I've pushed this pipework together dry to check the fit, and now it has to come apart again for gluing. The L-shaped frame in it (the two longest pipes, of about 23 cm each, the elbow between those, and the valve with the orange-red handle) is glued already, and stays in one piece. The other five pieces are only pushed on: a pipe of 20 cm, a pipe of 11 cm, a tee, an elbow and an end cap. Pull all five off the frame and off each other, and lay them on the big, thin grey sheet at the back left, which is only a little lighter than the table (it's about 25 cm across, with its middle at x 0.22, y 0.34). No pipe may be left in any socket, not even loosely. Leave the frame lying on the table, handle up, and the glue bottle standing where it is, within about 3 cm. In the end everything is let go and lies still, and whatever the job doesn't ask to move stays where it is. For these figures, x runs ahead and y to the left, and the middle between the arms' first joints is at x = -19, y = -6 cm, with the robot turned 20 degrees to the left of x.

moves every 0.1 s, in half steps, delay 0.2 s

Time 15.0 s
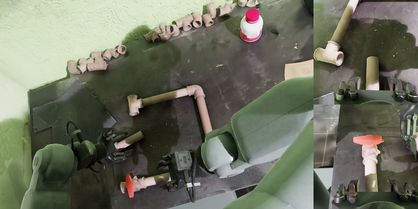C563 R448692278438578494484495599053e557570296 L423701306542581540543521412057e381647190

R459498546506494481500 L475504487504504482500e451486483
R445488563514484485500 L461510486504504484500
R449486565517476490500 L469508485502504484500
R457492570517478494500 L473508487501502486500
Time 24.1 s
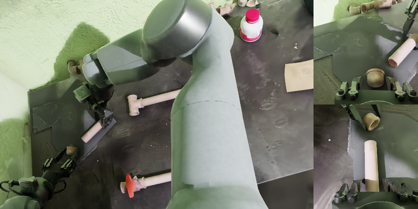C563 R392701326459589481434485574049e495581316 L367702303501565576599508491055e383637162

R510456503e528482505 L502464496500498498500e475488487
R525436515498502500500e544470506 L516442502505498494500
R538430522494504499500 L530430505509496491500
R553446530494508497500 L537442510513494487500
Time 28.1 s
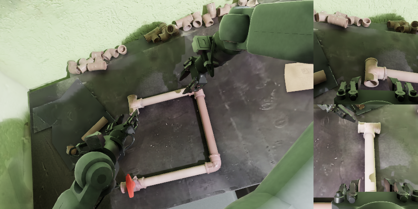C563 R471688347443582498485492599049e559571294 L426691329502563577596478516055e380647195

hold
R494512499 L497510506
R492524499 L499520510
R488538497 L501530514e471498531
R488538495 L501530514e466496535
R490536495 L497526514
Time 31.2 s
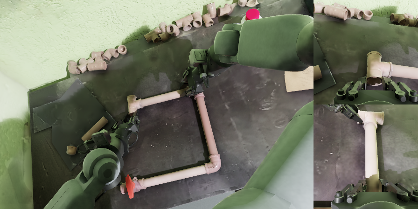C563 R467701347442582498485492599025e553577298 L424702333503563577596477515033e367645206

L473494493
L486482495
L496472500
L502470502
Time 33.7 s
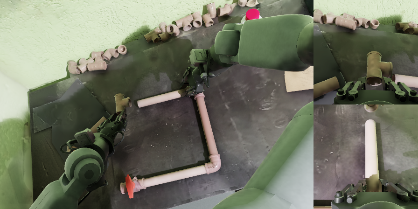C563 R467701347442582498485492599027e553577298 L416693332501564577596478517033e361642203

R500500500500500500508 L455490483492480495490
R502476500500502500500 L451486485494478495490
R506452501500504498500 L453488485494478495490
R512432499500518498500 L453490485494478495490
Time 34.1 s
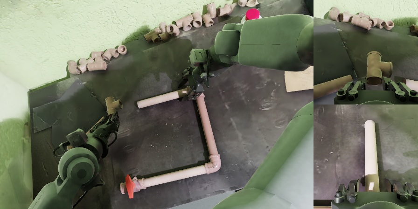C563 R468700347443582498486493599053e555576297 L407692329492567574592477531033e363643201

R516424498498528498500 L453490487494478495490
R511448495498520502500 L471494493498486498490
R508470499498522502500 L468494495498486498490
R515486495496534498500 L459494490496480498490e508502497
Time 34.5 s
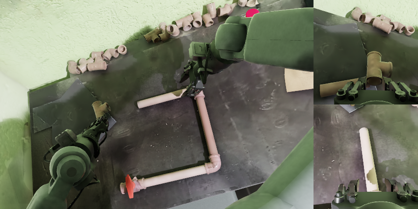C563 R470688347444583505499494600053e562570291 L399690327484570570586476544033e365643198

R513486489494538497500 L448492495496474500490
R509488487494538499500 L450494497498474500490
R507492491496538500500 L449500503498474502490
R507496489496538500500 L447504505498472504490
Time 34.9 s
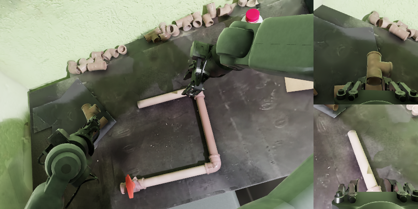C563 R474686347450585518529496596053e567569285 L388688326472572564577477560033e368645199

R505496488496538500500 L449506509499474506490
R503496488496538500500 L447506509499476508490
R501496488496536502500 L445508504499480508490
R499498490496536502500 L447506503501484506490
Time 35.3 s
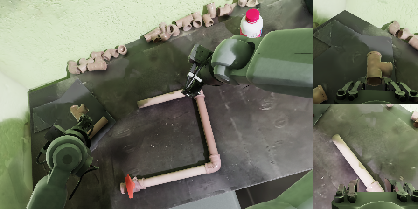C563 R475685346457585529552497585053e570570281 L379689327459571558567480572033e371646201

R503502490498538502500 L444504496501488506490
R503504488500538504500 L444502492502490504490e501500488
R506508484500536504500 L441502490504492504490e496498479
R512510485500536504500 L445504486504494502490
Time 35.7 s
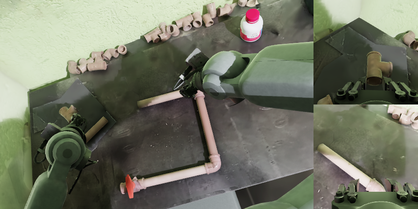C563 R477684346466585541576499565053e570571280 L368689327451568555560481578033e371646201

R512510485502538504500 L445504484
R512514485504538504500 L445504484504498502490
R512520481504536504500 L449512485506498503490
R514526479504534504500 L451522485
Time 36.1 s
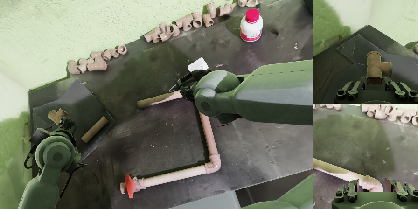C563 R482685345478582552592499540053e569575281 L358690325449565556559479578033e368644197

R512540479504530504500 L459532488502498502490
R510550481502526502500e471530529 L467534489e502498484
R508548483500520500500e471526527 L479532490e507500487
R501540488500508500500 L487526493
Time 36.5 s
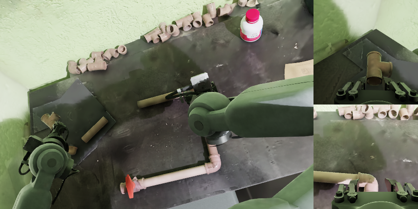C563 R485692343488580559598500519053e566579284 L351695323448564557558478578033e366643194

R497534492 L492522495
R501530494500502500500 L494520495
R499522494 L496518498
R501520494 L498514498
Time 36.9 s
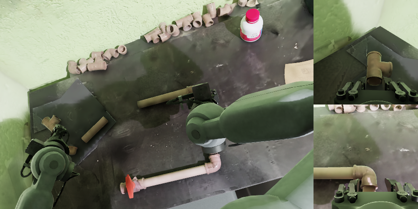C563 R485697343489579560599501516053e563582286 L350698322448564557558478578033e366643193

R500516496500502500500 L498512498
R500514496 L500510498
R499516494 L500510498
R498516496 L500510498
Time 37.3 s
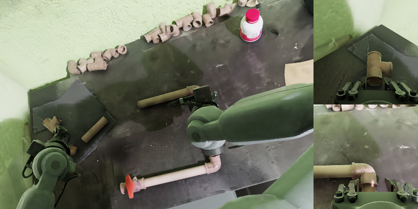C563 R486699342490579561599501515053e562584287 L349700322448564557558478578033e367643193

R498514496 L498510498
R498508496 L500508498
R498504496 L500504498
R498504496
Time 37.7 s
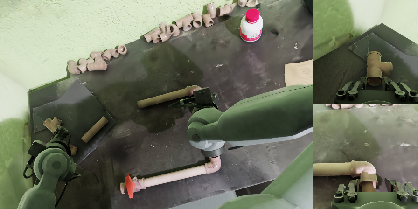C563 R486701342490579561599501515053e561585287 L349702322448564556558478578033e367643193

R498504496
R498504496
hold
hold
hold
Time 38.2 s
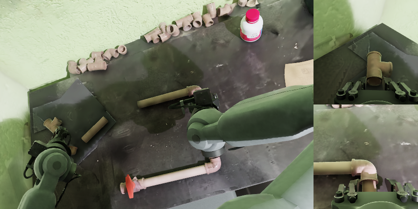C563 R485702342490579560599501515053e561585287 L349702322448564557558478578033e367643192

L500502500502500500522
L500500500502500500522
L500500498500500500520
R498500500 L500500500500500500506
L508476499500502500500
R498502500 L519454494498504500500
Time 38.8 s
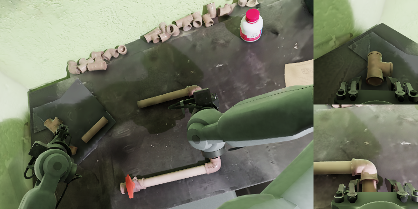C563 R485702342490579560599501515053e561585288 L349702322448564557558478578053e367643192

L537444494498512500500
L551448491496516498500
L537468494498512498500
R500500502 L543474496498514500500
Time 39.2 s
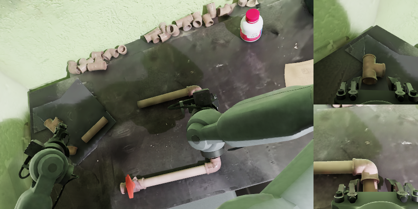C563 R485702342490579560599501515053e561585288 L357692320453566559564480574053e365643190

L555480490494520499500
R498500502 L573480489492524497500
L569482489492524499500e505500494
L573488491492524499500e504502498
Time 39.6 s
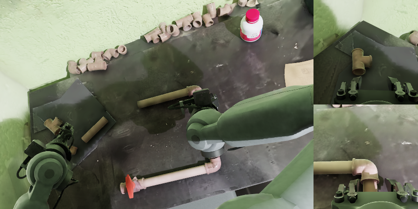C563 R485702342490579560599501515053e561586288 L368689318462569561574483566053e364642189

R498500502 L575492492492524497500
L575492494492524499500
L571490493494522501500
R498502500 L575492496496522502500
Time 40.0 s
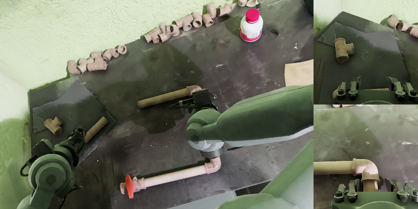C563 R485702342490579560599501515053e561586288 L381688316471573562583486555053e364642189

L577494496496524502500e479496526
L575494496496524504500e474496534
L571494497496522504500
L575496496496522504500
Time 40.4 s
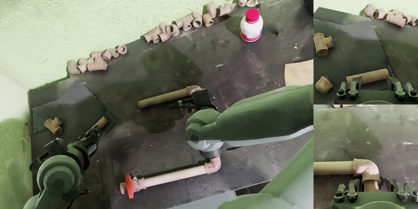C563 R484702342490579560599501515053e560586288 L396687315480575563591489541053e363642193

L575496498498522504500e490500537
R498502500 L575496498499522506500e486498543
L570498499499522506500
L573500497499522506500
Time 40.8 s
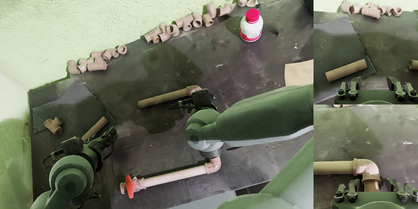C563 R484702342490579560599501515053e560586288 L411686314488576564596493527053e363643199

L572500499501520506500
L575502498501520506500e497498550
L575502498501520506500e492496557
L570500501503520506500
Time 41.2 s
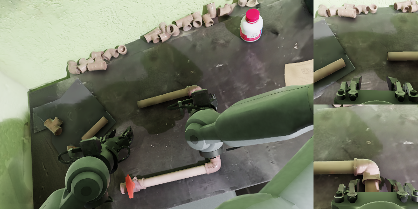C563 R484702342490579560599501515053e560586288 L427686313494576565599497513053e364643206

R498500502 L574502500503520506500
L575502498503522506500
L575502498505524507500e500492558
L571502495505526507500e491486565
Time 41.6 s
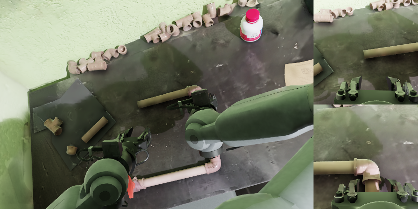C563 R484702342490579560599501515053e560586288 L443686313502573568600502496053e365643217

L571502495505528507500
R500502500 L574504487503530506500
L572504483503534506500e492480561
L563504478504538504500e475468572
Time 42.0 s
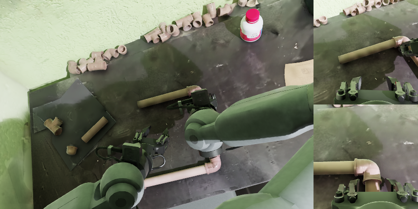C563 R484702342490579560599501515053e560586289 L458687311513572568597506475053e365640228

L555502477505538507500
L541506470503538506500
R498500500 L540504466502540504500e465454565
L524504466501540506500e456442574
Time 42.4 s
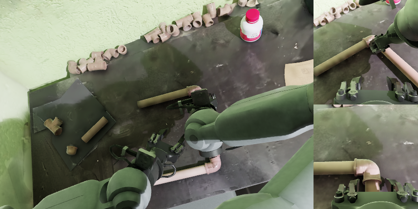C563 R484703342490579560599501515053e560586289 L470688305529571564586510450053e360634239

L518502466503540506500
L510506459502540504500
L504506456500540504500e462432558
L498506458499538506500e467422567
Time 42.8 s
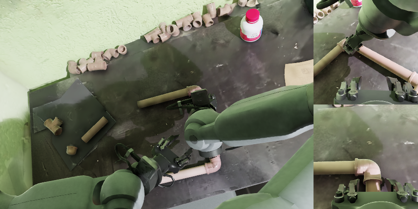C563 R484703342490579560599501515053e560586289 L474689296545572553567512427053e354623251

L498506458501540506500
L497514453502540504500
L495518455502538504500
L494528457501536506500e502436555
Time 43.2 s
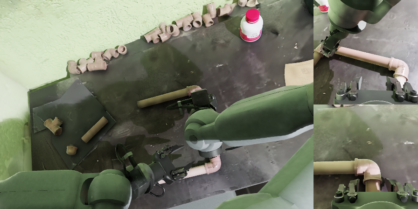C563 R484703342490579560599501515053e560586289 L475690288555573541547514413053e350612260

L495532465502532504500e512442556
L496528476502524504500
L495528487500514504500
L501524492500508500500
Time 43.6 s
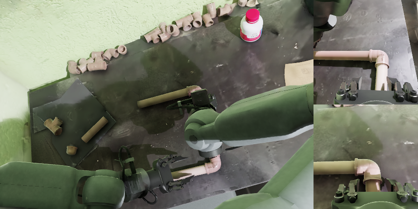C563 R484703342490579560599501515053e560586289 L475696280561574528525516404053e350603267

L498524498
L497520494500504502500e511494511
L501516494e513490515
L500512500
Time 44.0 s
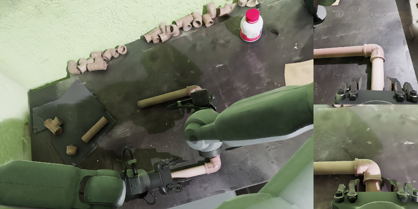C563 R484703342490579560599501515053e560586289 L475700279561575526521516404053e351602269

L498512498500502500500
L498510498
L500512496500504500500
L500510496
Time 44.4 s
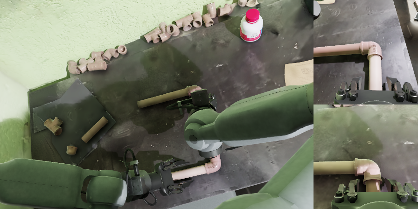C563 R484703342490579560599501515053e560586289 L474702279562575525520516403053e352602270

L500506498
hold
hold
hold
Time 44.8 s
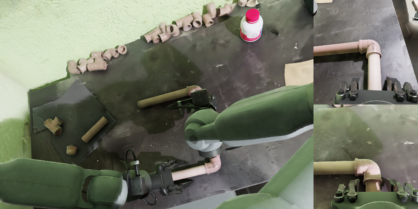C563 R484703342490579560599501515053e560586289 L474703278562575525519516403053e353602270

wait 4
R500500500500500500460 L502500500500500500460
R500500500500500500460 L504500502500500500460
R500500500500500500460 L504502502500500500460
R500502500500500500466 L502502502500500500476
R500502500500500500466 L502502500500500500476
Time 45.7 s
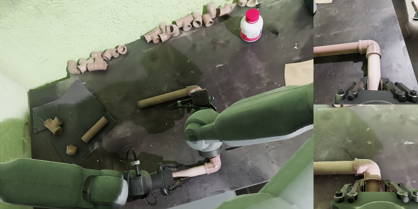C563 R484703342490579560599501515034e560586289 L475703279562575525519516403025e353602270

R498500500500500500466 L502502500500500500476
R497500508
R497500514
R493500525
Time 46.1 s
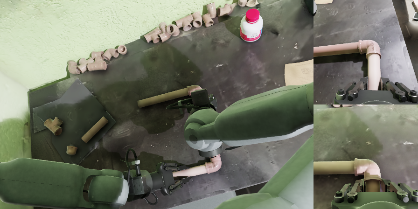C563 R484703343490579560599501515034e560586289 L475703279562574525519516403025e353602270

R495500532
R495500532 L501500494
R495500528 L498500496
R494500518500492500490
